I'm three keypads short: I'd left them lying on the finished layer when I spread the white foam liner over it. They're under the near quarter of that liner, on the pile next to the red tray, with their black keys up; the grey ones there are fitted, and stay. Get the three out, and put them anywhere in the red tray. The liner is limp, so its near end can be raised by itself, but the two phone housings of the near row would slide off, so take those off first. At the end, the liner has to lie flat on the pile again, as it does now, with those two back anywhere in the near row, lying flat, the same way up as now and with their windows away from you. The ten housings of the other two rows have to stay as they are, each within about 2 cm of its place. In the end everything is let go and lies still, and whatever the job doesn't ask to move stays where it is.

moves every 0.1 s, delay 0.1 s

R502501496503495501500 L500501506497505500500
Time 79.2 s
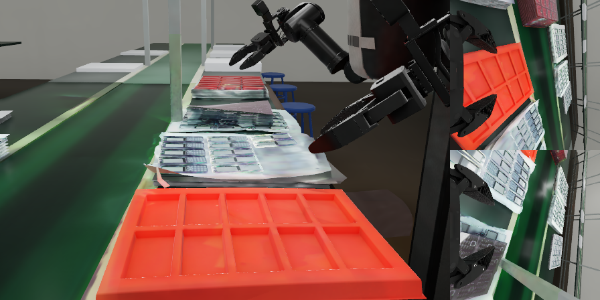C517 R504546634424559473464498593093e606539596 L530548409425560529536500593093e640527444

R505503492505489501500 L501502512495510501500
R507505492505489500500e522493517 L502504513495511500500
R506504494506489500500e525490521 L502505513495511500500e514485488
R508506492507488500500 L501504515494512500500e515483485
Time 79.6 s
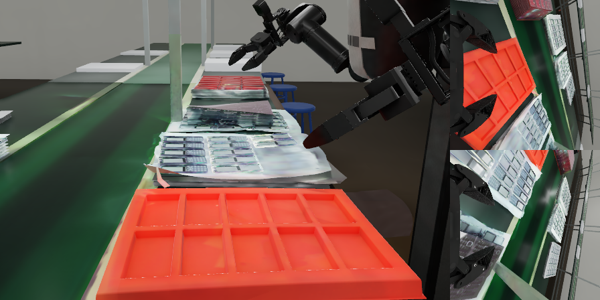C517 R506547630427560466452491587093e610538599 L530548413428561534548507587093e642526442

R506506492505489500500 L504506513495510499500
R506505492505489500500e520488519 L502505513495510500500
R506504491506488501500e523485524 L502505514494512500500
R508507492506489500500 L502504513495511500500e508485484
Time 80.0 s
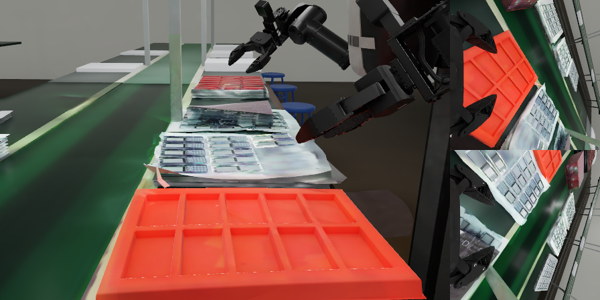C517 R507548627432562460438482576093e617534606 L531550419434563540561515578093e645521438

R507507492505489500500 L502504513495511500500e508483483
R507505491506488500500e512487518 L503505514494512500500
R506504492506489500500e512486519 L502505513495511500500
R507506492506488500500 L502505513495511500500
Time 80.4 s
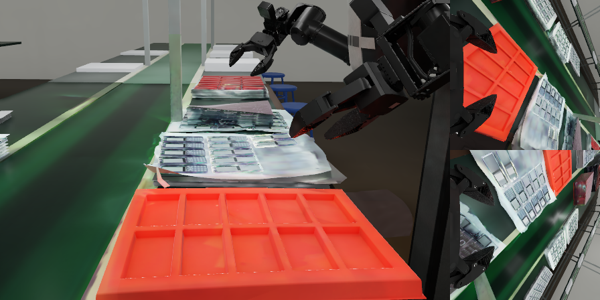C517 R510549623439565455427475563093e622530612 L531551424440566545573521565093e647516433

R507506491506488501500 L502504514494511500500
R506505492505489500500 L502504514495511500500e501490487
R506504492505489500500e505487517 L502503514495511500500e500490486
R506504491506488501500e506485519 L502504514494511500500
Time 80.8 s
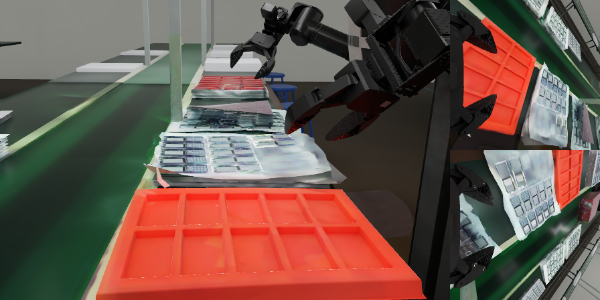C517 R512550620446568450418469547093e623527617 L531552429447569549582526551093e647514428

R507506492506489500500 L501504513494511501500
R506506492505489500500 L501503514495512501500
R506505491506487501500 L502504514495512500500
R506504492505489500500e501486516 L502504513495511500500
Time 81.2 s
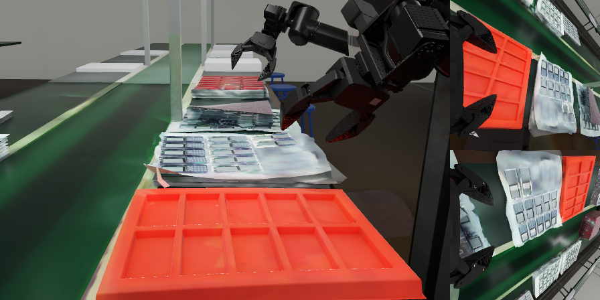C517 R514552616453571448412464530093e624522622 L532553435454573551588531535093e645511424

R506504492505489500500e501484517 L502504514494511500500
R507505491506487501500 L502504514494512500500
R506505492505489500500 L502503514495511500500
R506504492506489500500 L502503513494511501500
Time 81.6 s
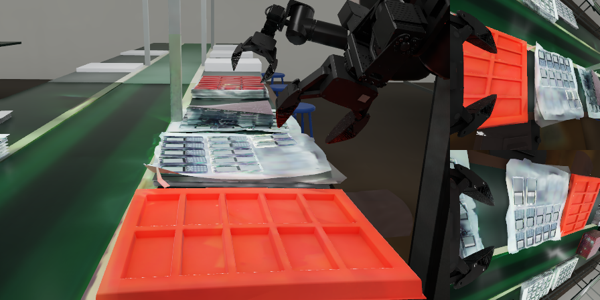C517 R517553613461575446409461511093e624517628 L532554440462577551592534518093e643510419

R506504491507488501500e497486515 L502503515494512501500
R505504492506489501500e497485515 L502503515495511500500
R507505492505488500500 L502503514495511500500
R507505491506488500500 L501502515494512501500
